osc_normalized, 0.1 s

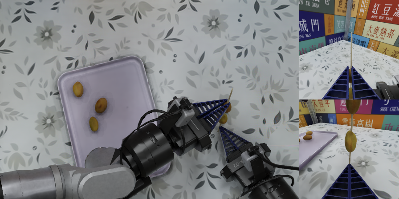R 349 -150 38, 85 49 -20, 50 -87 0, 2. L 379 -138 169, 51 -86 -9, -84 -52 16, 8. Camera 134 28 1151, 26 -1 -97, -3 -100 0

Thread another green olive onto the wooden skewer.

[0.004, 0.003, 0.005, 0.000, 0.000, 0.000, 1.00, -0.008, 0.001, -0.021, 0.003, 0.003, -0.001, 0.86]
